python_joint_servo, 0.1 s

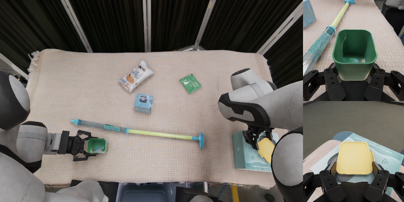R joints -15 16 2 -135 -41 103 112, 313 -468 117, -64 -51 -57, -62 78 0, 69. L joints 1 22 37 -161 -63 110 141, 212 262 25, 11 -84 -53, -99 -13 0, 56. Camera 146 -15 848, 37 5 -93, 13 -99 0
right.servo_j([-0.256, 0.276, 0.038, -2.348, -0.722, 1.805, 1.958])
right.gripper.move(0.069)
left.servo_j([0.024, 0.385, 0.652, -2.804, -1.101, 1.920, 2.455])
left.gripper.move(0.056)

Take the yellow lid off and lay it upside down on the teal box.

right.servo_j([-0.257, 0.284, 0.036, -2.345, -0.708, 1.811, 1.966])
right.gripper.move(0.029)
left.servo_j([0.033, 0.406, 0.648, -2.795, -1.103, 1.906, 2.467])
left.gripper.move(0.016)
